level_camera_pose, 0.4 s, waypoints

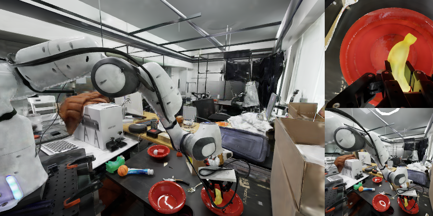R 259 511 505, 18 98 -10, -91 20 36, 25. Camera 574, 0 20 98, 100 0 0
R565628376518598490409520536025

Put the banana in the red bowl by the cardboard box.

R571635375521597491410522537000
